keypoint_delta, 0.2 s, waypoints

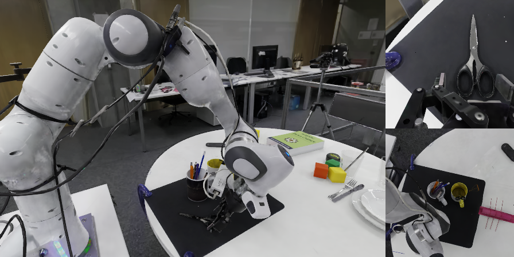R 53 559 564, -56 81 17, 33 3 94, 80. Camera 576, -1 37 93, 100 3 0

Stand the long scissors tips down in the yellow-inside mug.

R502506504497502506505497512
